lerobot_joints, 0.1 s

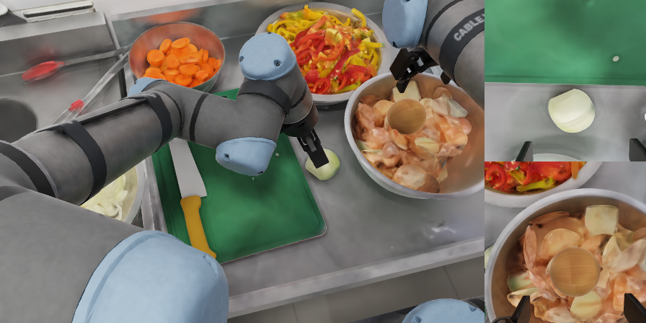R joints -93 -84 -112 -74 90 -4, 423 -439 205, 0 0 -100, 0 -100 0, 88. L joints -123 -111 -106 -38 73 -132, 412 -235 92, 5 -37 -93, 99 11 0, 88. Camera -9 11 811, 49 -12 -86, -23 -97 0
{"right_j1.pos": -93.5, "right_j2.pos": -84.0, "right_j3.pos": -111.8, "right_j4.pos": -74.3, "right_j5.pos": 90.1, "right_j6.pos": -3.7, "right_grip.pos": 100, "left_j1.pos": -122.6, "left_j2.pos": -111.1, "left_j3.pos": -106.4, "left_j4.pos": -38.0, "left_j5.pos": 73.1, "left_j6.pos": -131.8, "left_grip.pos": 100}

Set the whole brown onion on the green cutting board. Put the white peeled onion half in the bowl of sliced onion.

{"right_j1.pos": -93.5, "right_j2.pos": -84.2, "right_j3.pos": -112.2, "right_j4.pos": -73.8, "right_j5.pos": 90.0, "right_j6.pos": -3.8, "right_grip.pos": 100, "left_j1.pos": -123.0, "left_j2.pos": -112.5, "left_j3.pos": -106.5, "left_j4.pos": -36.4, "left_j5.pos": 73.2, "left_j6.pos": -132.3, "left_grip.pos": 100}
